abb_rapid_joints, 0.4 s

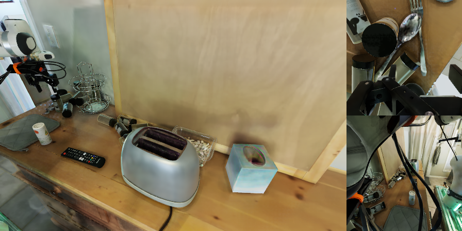R joints 26 25 14 -101 -8 127 15, 527 411 95, 6 4 -100, -49 87 0, 74. Camera 86 -562 548, 74 35 -57, 46 -89 5
MoveAbsJ [25.8,25.1,13.8,-101.0,-8.0,127.3,14.6], vmax, fine, tool0;
g_MoveTo 74.4;

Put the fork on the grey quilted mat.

MoveAbsJ [31.2,25.3,12.4,-102.0,-17.4,126.1,17.8], vmax, fine, tool0;
g_MoveTo 20.9;
